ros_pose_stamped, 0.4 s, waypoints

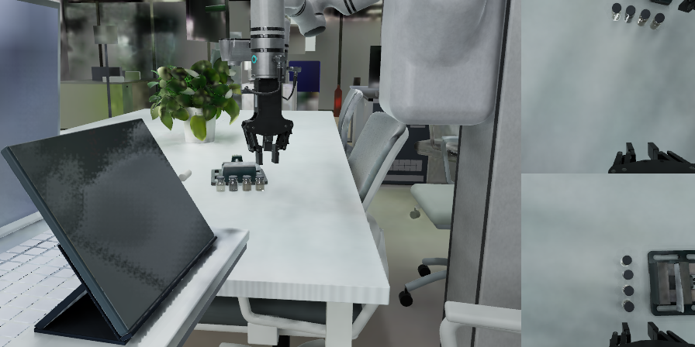R 315 -82 109, 7 2 -100, 20 -98 0, 31. L 292 153 125, 0 0 -100, -90 -43 0, 25. Camera 207 1005 283, 11 -97 -22, -99 -11 0
right_pose: {position: {x: 0.3150, y: -0.0816, z: 0.1091}, orientation: {x: -0.994, y: -0.102, z: -0.038, w: 0.006}}
right_gripper: {position: 0.0309}
left_pose: {position: {x: 0.2922, y: 0.1533, z: 0.1250}, orientation: {x: 0.847, y: -0.532, z: -0.001, w: 0.000}}
left_gripper: {position: 0.0249}

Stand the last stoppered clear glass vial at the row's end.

finished: true
